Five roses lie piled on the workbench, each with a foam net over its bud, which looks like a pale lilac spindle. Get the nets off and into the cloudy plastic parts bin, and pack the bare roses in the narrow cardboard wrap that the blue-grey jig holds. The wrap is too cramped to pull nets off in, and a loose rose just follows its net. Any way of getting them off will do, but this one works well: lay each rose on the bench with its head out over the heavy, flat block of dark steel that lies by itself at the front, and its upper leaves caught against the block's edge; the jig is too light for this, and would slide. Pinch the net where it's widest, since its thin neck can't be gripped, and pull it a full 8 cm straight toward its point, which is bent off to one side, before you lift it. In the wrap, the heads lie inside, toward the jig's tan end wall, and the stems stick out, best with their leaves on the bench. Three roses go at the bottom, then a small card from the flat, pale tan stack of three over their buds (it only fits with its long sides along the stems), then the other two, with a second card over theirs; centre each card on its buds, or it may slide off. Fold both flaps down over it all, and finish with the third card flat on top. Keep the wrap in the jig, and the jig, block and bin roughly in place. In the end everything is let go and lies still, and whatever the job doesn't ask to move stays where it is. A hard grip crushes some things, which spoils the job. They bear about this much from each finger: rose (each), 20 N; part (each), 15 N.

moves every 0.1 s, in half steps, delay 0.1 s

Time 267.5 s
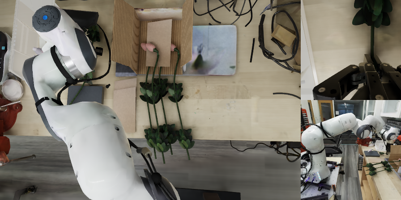C579 R413716318490599506599510487013e471622210

R502500500500502500512
hold
hold
hold
hold
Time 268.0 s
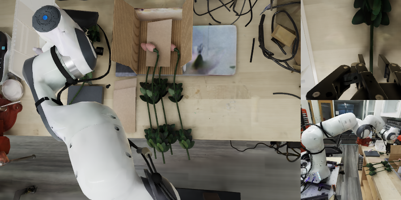C579 R413716318490599506599510487029e471621209

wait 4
R502466498
R506434496
R505394480496520496500
R506368460492538494500
R503372434486562493500
R502386416482580491500
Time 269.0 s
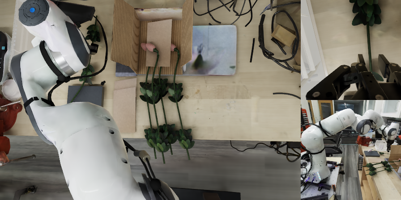C579 R413702318491599507596511475029e472612208

R504418406480590491500
R506442404480596493500
R508466404480598497540
R512478405480598499540
R510484407480598501540
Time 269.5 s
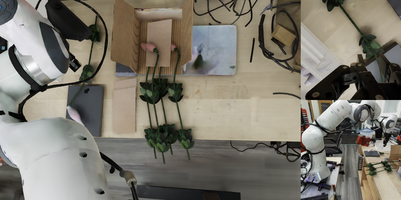C579 R411687301493600498562503421040e472593200

R506486410480598501540
R502488412480598501539
R500488412480598499530
R500492414478596499521
R498494416476596499512
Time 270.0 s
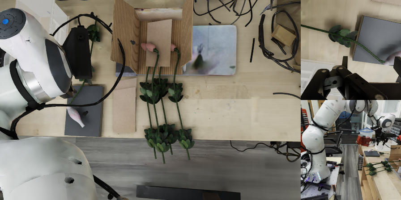C579 R412686287488599490509491401081e474582194

R501500420474592499500
R501506424472590499500
R499510432472582499500
R499514440472574501500
R496516450476562501500
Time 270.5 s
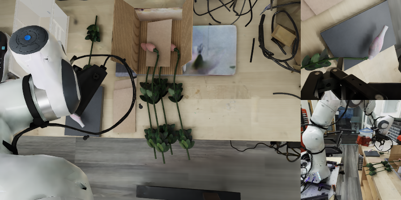C579 R412688271478595479449470419088e475575188

R494518456478552501500
R489526466484538501500
R483532473488526501500
R483524485494514500500
R484512495498506500500
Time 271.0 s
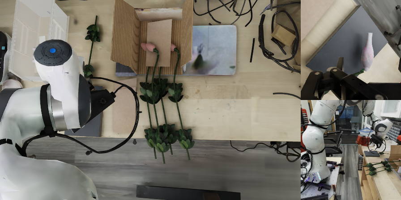C579 R413693264472592474432462438088e476573187

R482504505
R482498507
R480498509
R480498509
R482498507
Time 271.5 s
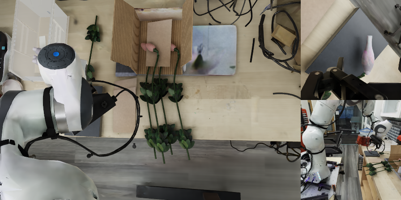C579 R412695263471592474430462439088e476573187

R486498509
R492498508
R496502508
R500504506
R500506504
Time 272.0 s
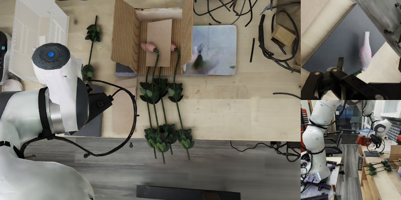C579 R410693264471592475431462439088e475573187

R502506502
R502504500
hold
hold
hold
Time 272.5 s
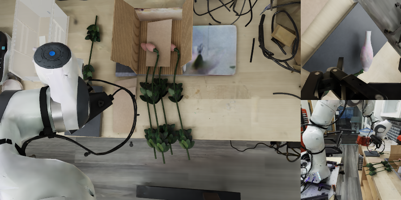C579 R410695264471592475431462439088e475574188

hold
R502498498
R502498498
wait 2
R488518499
R474536499
R474538499
R468546501
